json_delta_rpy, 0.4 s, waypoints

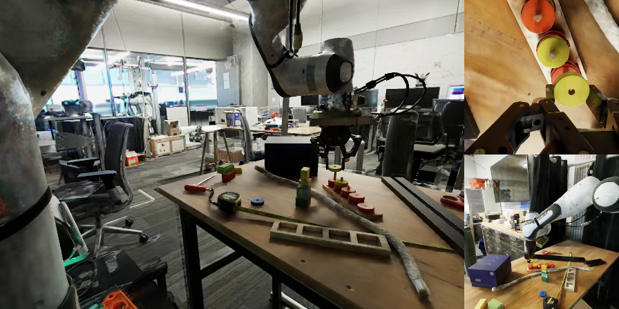R 733 32 79, 12 0 -99, -45 89 -5, 36. Camera 46 -297 280, 64 74 -22, 75 -66 -3

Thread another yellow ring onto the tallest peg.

{"arm": {"position": {"x": 0.8, "y": 0.2, "z": -0.6}, "rotation": {"roll": 0.4, "pitch": 0.4, "yaw": 0.2}, "grip": 0.00}}
